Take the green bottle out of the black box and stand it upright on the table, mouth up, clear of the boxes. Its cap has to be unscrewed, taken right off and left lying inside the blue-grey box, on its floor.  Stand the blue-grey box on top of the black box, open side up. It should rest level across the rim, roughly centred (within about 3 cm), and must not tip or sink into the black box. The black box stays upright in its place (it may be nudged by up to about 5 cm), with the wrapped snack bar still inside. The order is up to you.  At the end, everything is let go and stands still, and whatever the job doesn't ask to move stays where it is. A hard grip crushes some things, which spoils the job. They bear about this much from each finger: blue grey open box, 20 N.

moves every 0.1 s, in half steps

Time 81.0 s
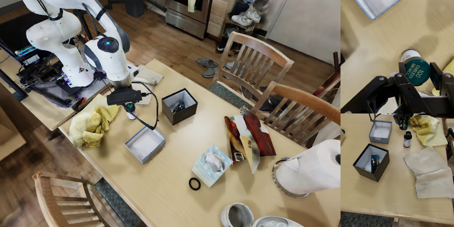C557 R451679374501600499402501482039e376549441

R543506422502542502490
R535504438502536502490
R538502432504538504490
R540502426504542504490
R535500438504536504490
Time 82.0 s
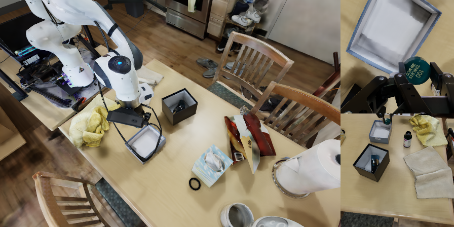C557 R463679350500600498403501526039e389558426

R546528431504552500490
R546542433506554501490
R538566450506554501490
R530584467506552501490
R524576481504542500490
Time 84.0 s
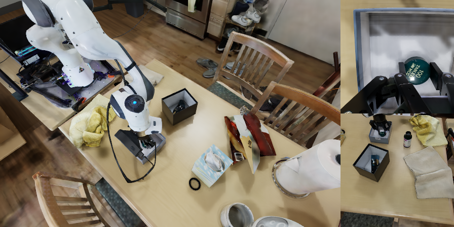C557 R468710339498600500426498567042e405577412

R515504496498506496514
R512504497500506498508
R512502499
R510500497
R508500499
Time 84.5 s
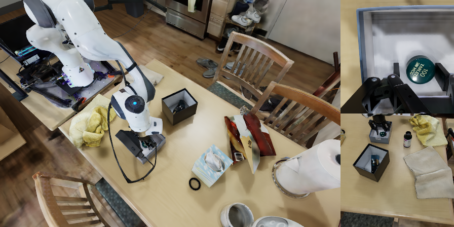C557 R470710339499600501427499568053e406577412

R504498498
hold
hold
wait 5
R498478502
R498454502
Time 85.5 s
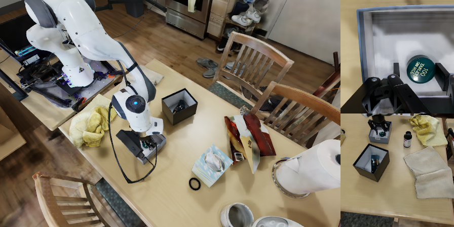C557 R470710339500600500428500569053e406577413

R498418504
R495386506
R475392523493498491483
R460412538485498486483
R444442552482498484486
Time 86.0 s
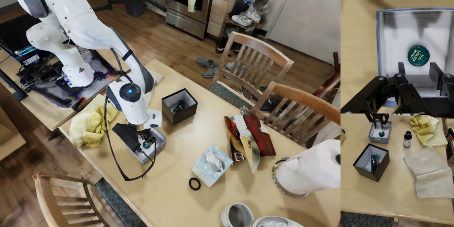C557 R471695338504600497428506569038e401570417

R439470560482498484500
R441484558484496484500
R448490553485496486500
R457490545487496489500
R467490541489494489500
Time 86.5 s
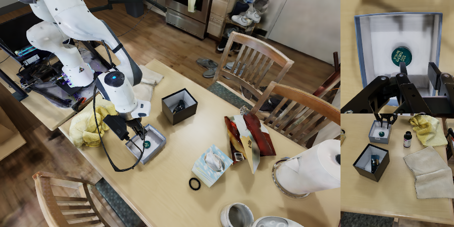C557 R464694343512599487430517569036e394562423

R474488537491494489500
R476488536491494489500
R476486534491494491500
R478486532493494491500
R483486528495492493500
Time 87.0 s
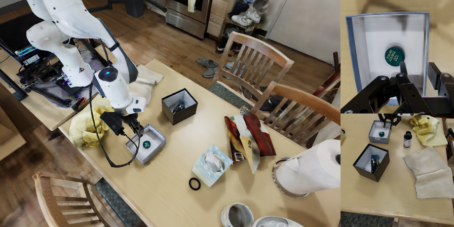C557 R461695346516597483431523569036e392560425

R487484523496492496500
R490484519496492496500
R492484515496494496500
R492486515496494496500
R490488513498494498500
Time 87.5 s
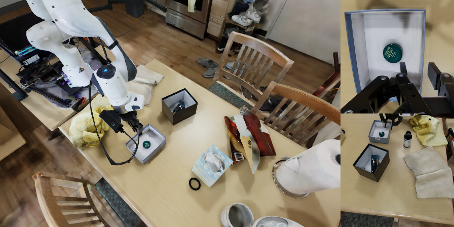C557 R460694348518597483430525567036e391559426

R491492509
R494494503
hold
hold
R504504498
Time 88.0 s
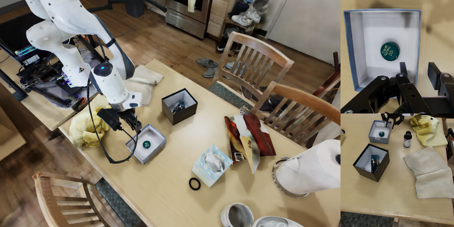C557 R459692349519597483429526566036e389557427

R504504498
R504504496
R502504496
R502504496
R502504496
R502504496
R502504496
R502504496
R502504496
R504502496
R504500496
R502500496
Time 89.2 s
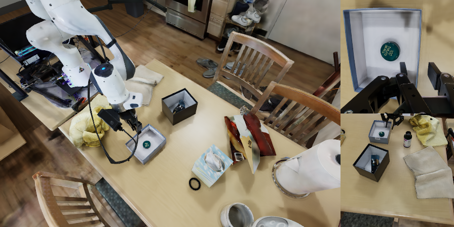C557 R459693349519597483429525566036e389558427

hold
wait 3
R498510498
R499522494
R499538494
R499546494
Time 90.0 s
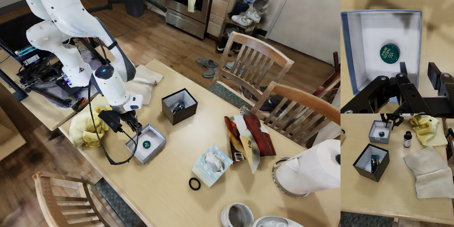C557 R459696349518597482430525567036e390559425

R501544494
R502540496
R504532496
R504526496
R504522498
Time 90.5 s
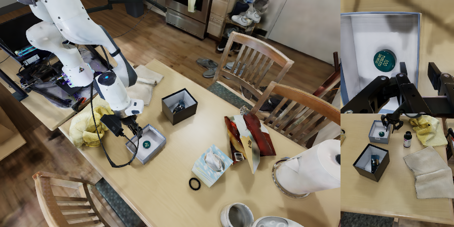C557 R459703348518597482430525567036e394562422

R504520498
R504514500
R502514500
R502514500
R502512500500496500472
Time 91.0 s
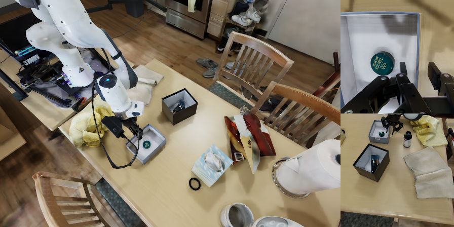C557 R459706348518597482430525567035e395564420

R502508500500496500472
R504504500500496500475
R504500500500498498485
R504498500500498498495
hold
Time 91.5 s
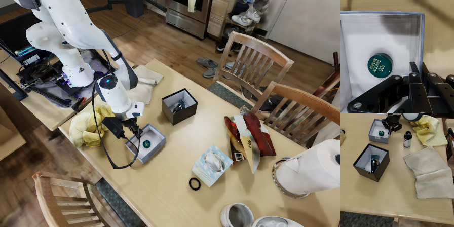C557 R459706348518597483430525567008e395564420

hold
hold
hold
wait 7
R498476500500500502500
R498452500502500504500
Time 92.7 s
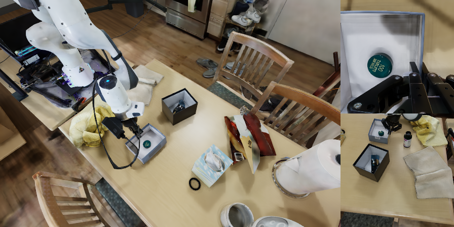C557 R460706348519597482430526567008e394564420

R498412502503500506500
R495378506507500509500
R493354511509500511500
R488344515509500511500
R484346516509502513500
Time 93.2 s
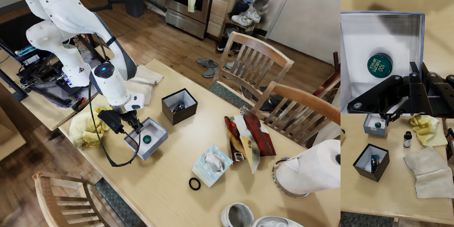C557 R462686346517598486428522566008e388557427

R482352516509504513500
R480398516507504513500
R481442512503504510500
R481480512501504510500
R481500510501504510500
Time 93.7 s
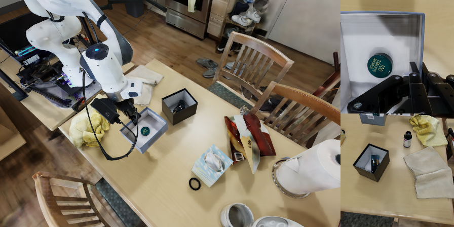C557 R461670347516598489427519566008e381552433

R483504510501504510500
R483502508501506508500
R487500507501504506500
R491498505
R494496503
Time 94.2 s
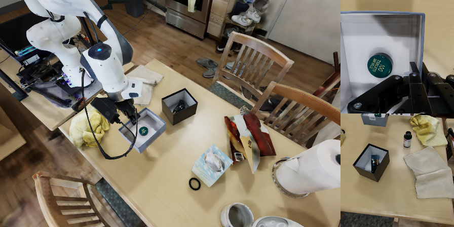C557 R460671348512599489428516567008e381552433

R498496502
R498494502
R500494502
R500496502
hold
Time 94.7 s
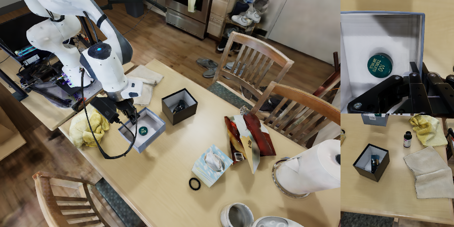C557 R459670348512599489428516568008e381552434

hold
hold
hold
R517502524
R537502546500498500500
R553500566500496500500
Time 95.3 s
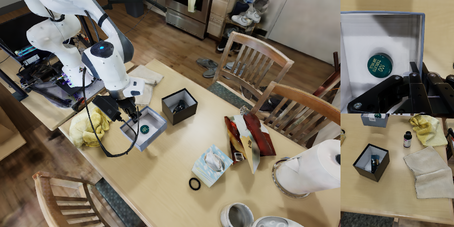C557 R462670351511599489428516567008e381552434

R564500578500494500500
R564498580498494500500
R548498560
R544500557498496500500
R546500557
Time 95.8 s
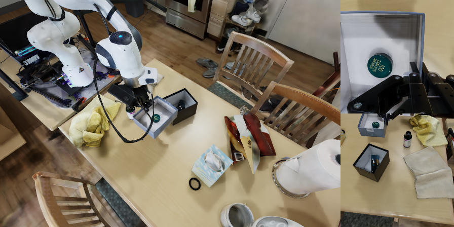C557 R473670365511599490425515564008e383552437

R553500564500496498500
R546500553
R550500556500496498500
R552500558498496500500
R561500565498496500500
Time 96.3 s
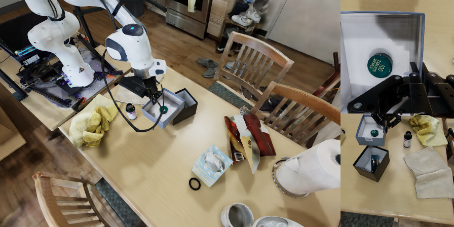C557 R481670377512599490423515562008e384552440

R555500552
R558500553500496498500
R560502553500496498500
R568502558500496500500
R559506547
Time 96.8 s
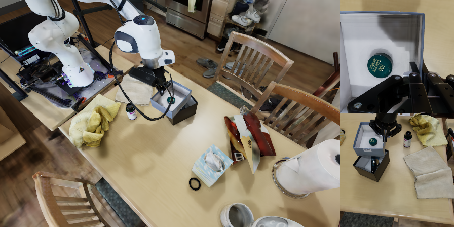C557 R490669390513599490421516560008e386552442

R559516545500496500500
R556524536
R555530532
R553530528500498500500
R544524517
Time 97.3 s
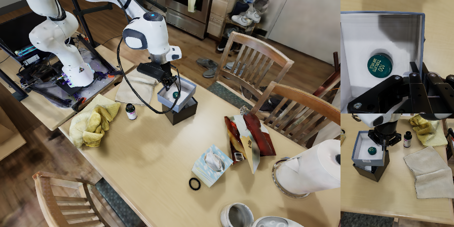C557 R496671398512599491420515558008e390553443

R536526506
R528530497
R525532493
R527532493
R527532493
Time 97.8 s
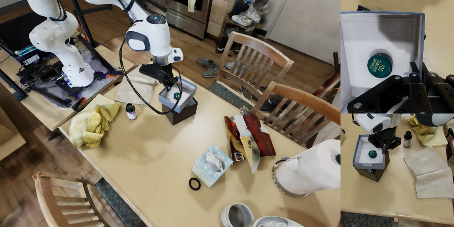C557 R497675399511599491420514558008e392554442

R527532493
R527530493
R525526495
R525520495
R525514495
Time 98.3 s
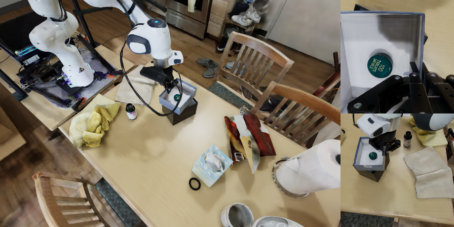C557 R497678399511599491420514558008e394555441

R525512495
R525510495
R525510495
R521510496
R515508496
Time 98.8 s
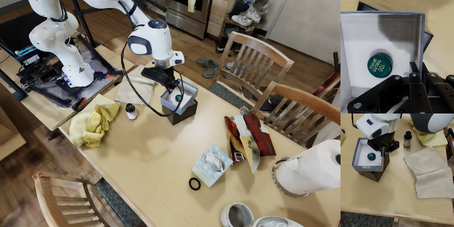C557 R499679399513599490420516558008e395556441

R508506497
R504502496
hold
hold
hold
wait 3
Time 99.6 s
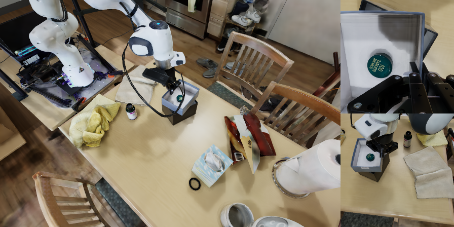C557 R501679399513599490420516558008e396557440

hold
hold
hold
R496500500500500500528
R496500500500500500528
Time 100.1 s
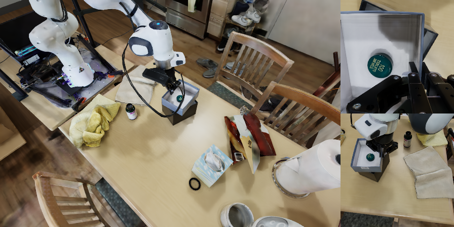C557 R501679398513599490420516558015e396557440

R498500500500498500526
R498500502500498500516
R500498504500498500506
R500498504
hold
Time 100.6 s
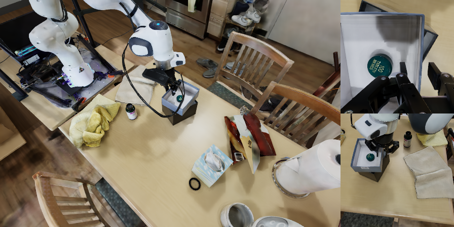C557 R501679398513599490420516558036e396557440

hold
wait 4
R498484500
R498468500
R498438502500500500540
R496412502500500502540
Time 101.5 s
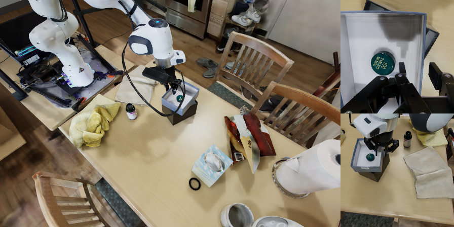C557 R501676398514598490420518557043e394556441

R494380503502500502540
R494358503502500504540
R493390505504500504531
R491432507504502504521
R493474509506502503512
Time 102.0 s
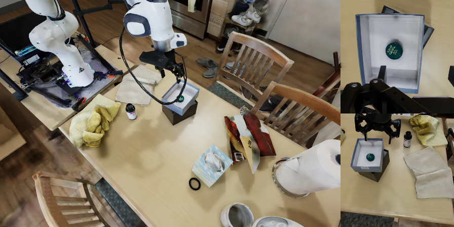C557 R501656397515598488420519557088e387552444

R495498508506502505500
R495504508506502505500
R495504508506502505500
R499502506506502503500
R504500504
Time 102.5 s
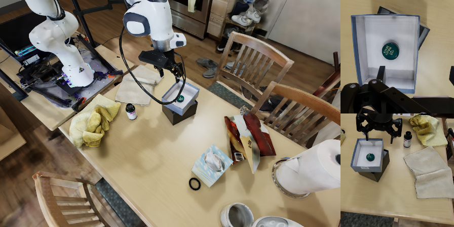C557 R500657398513599489420517557089e386551444

R506498503
R506498499
R504500498
hold
hold
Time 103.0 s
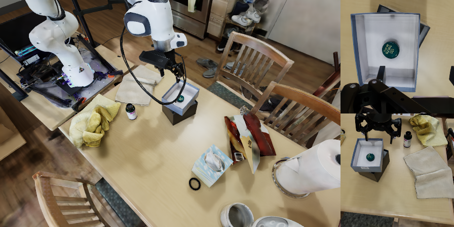C557 R500657398513599491420516558089e387552444

hold
hold
hold
hold
hold
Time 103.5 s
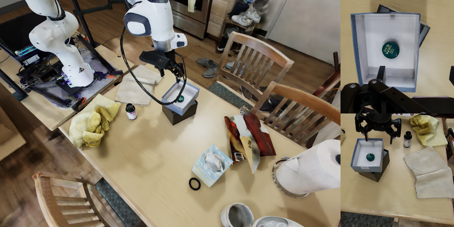C557 R500657398513599491420516558089e387552444

hold
hold
hold
hold
hold
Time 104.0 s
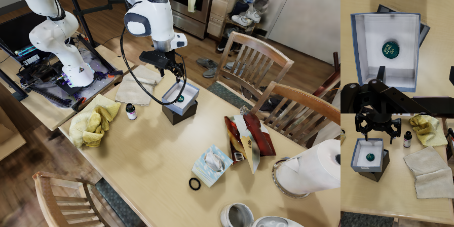C557 R500657398513599491420516558089e387552444

hold
hold
hold
hold
hold
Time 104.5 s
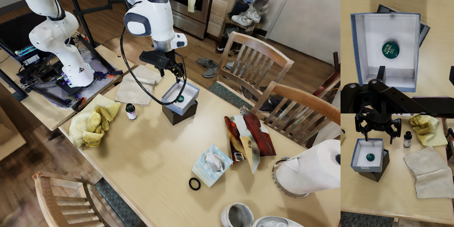C557 R500657398513599491420516558089e387552444

done
